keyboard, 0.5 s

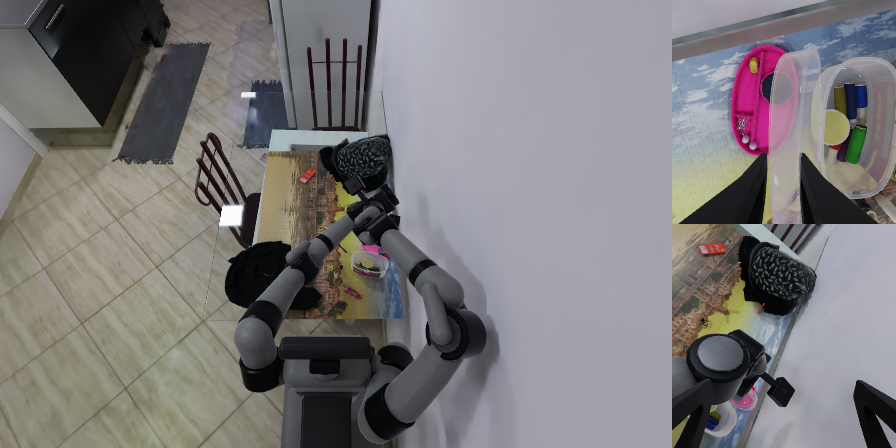R 103 868 594, 1 60 80, 80 -49 35, 89. L 151 1209 664, 28 95 -13, -23 -7 -97, 20. Camera 1352, 0 86 51, 100 0 0

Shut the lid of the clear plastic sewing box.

L> a2 r5 s14 i10 l3 x6
